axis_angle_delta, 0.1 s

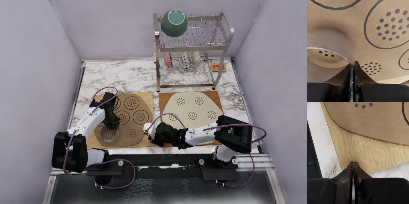R 118 51 31, 19 75 -63, 97 -25 0, 0. L 194 254 63, 15 5 -99, 68 -73 6, 4. Camera -165 40 972, 50 0 -87, -1 -100 0

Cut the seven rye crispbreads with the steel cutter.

right position: -0.7 -1.8 -2.3; rotation: -0.95 0.32 0.00 5.2
left position: 0.3 0.3 -1.3; rotation: -0.01 -0.49 -0.87 1.2; gripper: 0.0
